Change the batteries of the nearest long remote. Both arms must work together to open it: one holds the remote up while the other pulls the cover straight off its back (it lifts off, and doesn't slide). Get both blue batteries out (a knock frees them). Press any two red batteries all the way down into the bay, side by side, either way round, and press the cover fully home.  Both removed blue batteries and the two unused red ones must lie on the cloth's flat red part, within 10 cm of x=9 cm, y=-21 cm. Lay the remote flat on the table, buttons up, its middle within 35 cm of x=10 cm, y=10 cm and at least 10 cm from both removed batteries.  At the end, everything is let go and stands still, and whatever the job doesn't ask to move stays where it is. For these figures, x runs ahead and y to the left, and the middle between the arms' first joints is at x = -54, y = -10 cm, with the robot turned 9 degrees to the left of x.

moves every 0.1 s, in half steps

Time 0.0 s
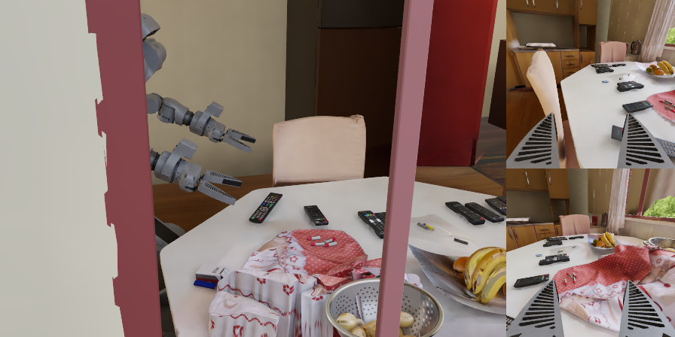C520 R493657630593535491490500400119e336610668 L504663758592538488488498401119e344605779

R513514525498486504460
R523526550495474509460
R522518542496478504475
R522518542494478505500
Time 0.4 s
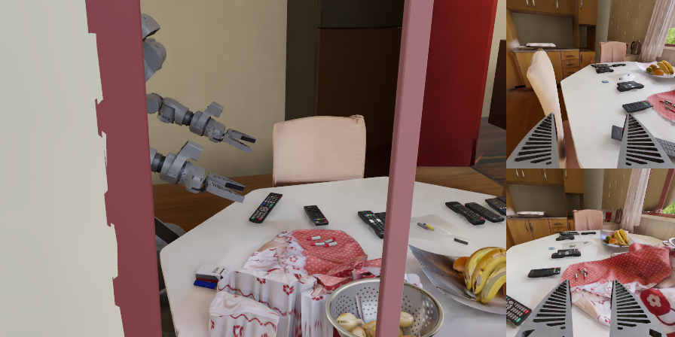C520 R496661638592539503505498400074e338616661 L504663758592538488488498401119e344605779

R524528554495472509500
R520520538494478505500
R520518538494478505500
R523528552495470509500
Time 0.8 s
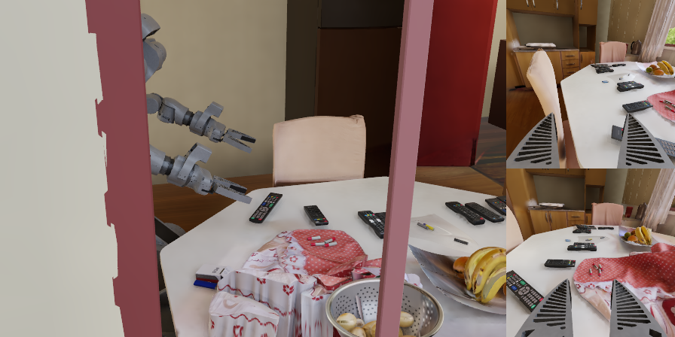C520 R500666647588544518523495403074e342625651 L504663758592538488488498401119e344605779

R520518538496478504500
R520518538494478505500
R520528554495470509500
R516516537496478504500
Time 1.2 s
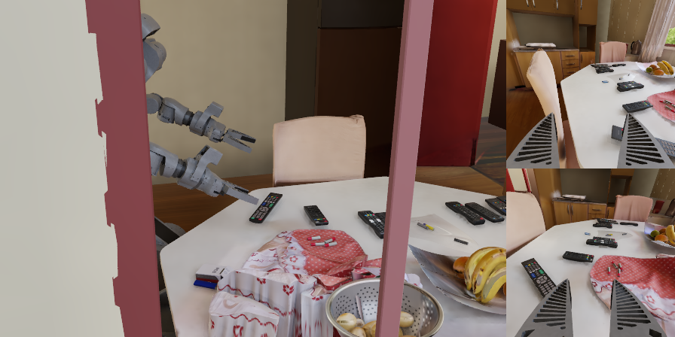C520 R503671657581549532540494408074e351634640 L504663758592538488488498401119e344605779

R518516534494478505500
R518528552495470509500
R516518539496480504500
R516516537494480505500
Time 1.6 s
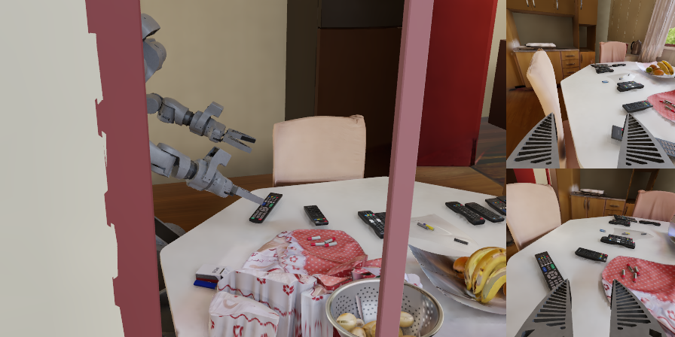C520 R506675664574553542553493415074e359639631 L504663758592538488488498401119e344605779

R514528555493470509500e577524430
R514516535494478505500e559516448
R513518531494478505500
R510530553495470509500
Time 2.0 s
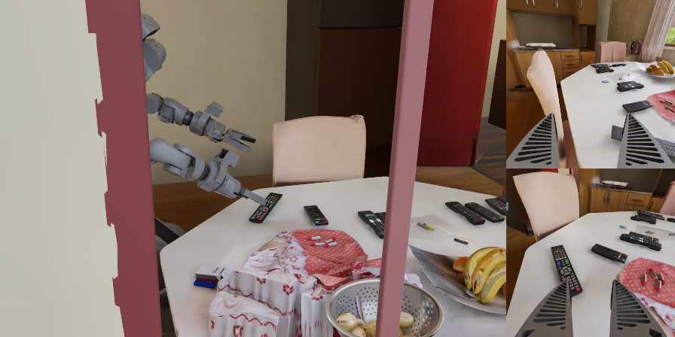C520 R507681675560559554569495428074e374643619 L504663758592538488488498401119e344605779

R516530557493466509500
R518526554491466507500
R517512526494480503500
R518508518496482502500
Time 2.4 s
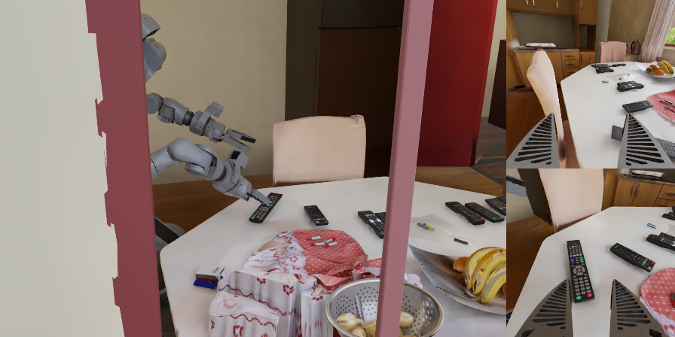C520 R508687685545564562582496443074e391645611 L504663758592538488488498401119e344605779

R506518536497478506500
R513512533494478503500
R516502514496488500500
R515502509496492500500
